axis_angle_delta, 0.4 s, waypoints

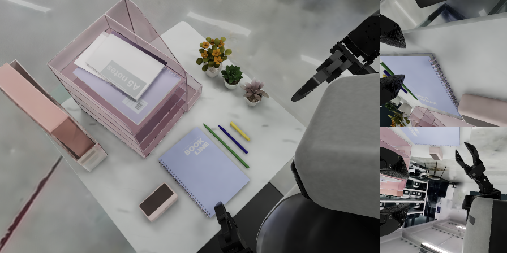R 241 -265 274, 6 100 -5, -13 5 99, 44. L 166 53 35, 63 -44 -64, 72 1 70, 47. Camera 153 204 970, 29 -26 -92, -67 -74 0

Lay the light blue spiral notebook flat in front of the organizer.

right position: 0.0 0.0 0.0; rotation: -0.72 -0.69 0.04 0.1; gripper: 4.5
left position: -0.3 1.8 4.2; rotation: -0.13 -0.74 -0.66 6.8; gripper: 5.0
